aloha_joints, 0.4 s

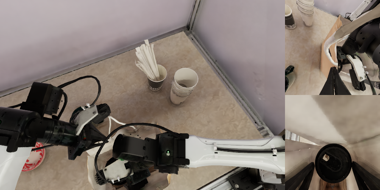R joints 59 110 90 -37 -13 -28, 216 42 137, 7 57 -82, 100 -1 8, 90. L joints -34 127 139 -92 48 44, 294 52 249, -33 -67 -66, -91 3 42, 2. Camera 153 -1 762, 39 -18 -90, -42 -91 0
[-0.592, 2.219, 2.422, -1.610, 0.833, 0.763, 0.02, 1.033, 1.920, 1.571, -0.650, -0.231, -0.482, 0.96]

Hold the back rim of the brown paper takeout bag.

[-0.588, 2.228, 2.433, -1.628, 0.834, 0.773, 0.00, 1.015, 1.863, 1.595, -0.687, -0.265, -0.483, 1.00]
